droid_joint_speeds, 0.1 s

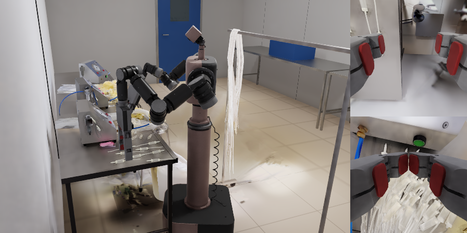R joints -40 109 -155 78 20 -90 -140, 534 -21 63, 42 28 -86, 55 -84 0, 11. L joints -149 -54 124 -95 -62 125 117, 390 516 98, 0 0 -100, -40 91 0, 106. Torso joints 0. Base. Camera 61 1975 841, 5 -94 -34, -100 -5 0

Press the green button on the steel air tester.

[-0.05, 0.16, 0.18, -0.41, -0.10, 0.21, -0.20, 0.90, 0.00, 0.00, 0.00, 0.00, 0.00, 0.00, 0.00, 0.00, 0.000, 0.000, 0.000, 0.00]
